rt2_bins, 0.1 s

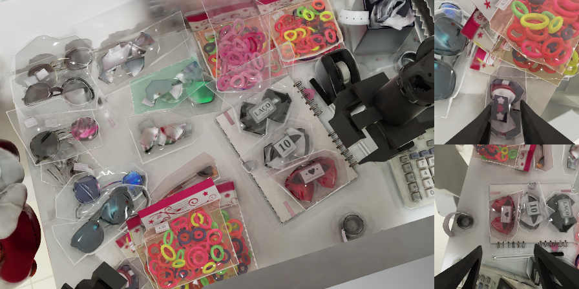R 338 -182 128, -11 45 -89, 97 24 0, 66. L 235 214 26, 36 -51 -78, -82 -58 0, 34. Camera 163 75 982, 25 -8 -96, -29 -96 0

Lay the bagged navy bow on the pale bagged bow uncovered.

0 128 128 128 128 128 128 64 128 127 137 127 128 128 177
